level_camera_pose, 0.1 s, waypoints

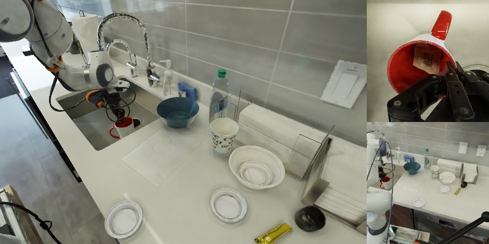R -342 571 757, 5 100 -6, -68 8 73, 6. Camera 497, -2 62 79, 100 4 0
R415643439505600494432508573006

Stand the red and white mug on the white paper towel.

R415623438505600494432508573000
